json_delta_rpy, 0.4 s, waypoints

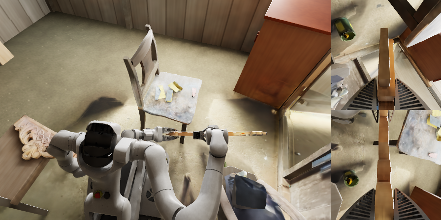R 232 -497 225, 51 -9 -85, 86 13 50, 35. L 292 -306 68, 32 -89 -32, 86 13 49, 35. Camera -317 -308 1188, 58 8 -81, 13 -99 0

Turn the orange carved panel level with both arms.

{"right": {"position": {"x": 71.4, "y": -17.4, "z": -22.6}, "rotation": {"roll": -2.1, "pitch": -27.0, "yaw": 3.9}, "grip": 0.00}, "left": {"position": {"x": 73.1, "y": 32.0, "z": 32.6}, "rotation": {"roll": 7.4, "pitch": -22.8, "yaw": 11.4}, "grip": 0.25}}
